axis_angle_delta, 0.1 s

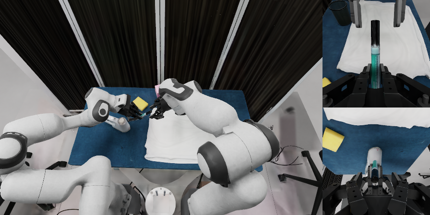R 435 67 225, -4 70 -72, -100 -5 1, 55. L 435 142 171, 3 -71 -70, -100 -4 0, 15. Camera -94 -24 1147, 52 4 -85, 6 -100 -1

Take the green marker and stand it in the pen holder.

right position: 0.4 1.0 -0.9; rotation: 0.33 -0.87 -0.36 0.7; gripper: 5.5
left gripper: 0.0
